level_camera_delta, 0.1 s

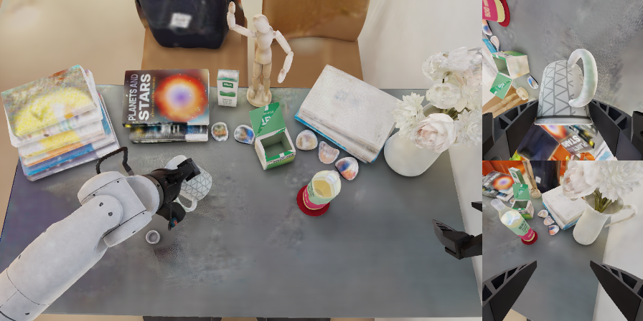R 415 641 113, -22 81 54, 92 0 38, 89. L -133 751 227, 25 86 45, -79 45 -41, 77. Camera 866, 0 94 34, 100 -1 0

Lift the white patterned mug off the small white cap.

R500500500500500500501 L504512512512513514484
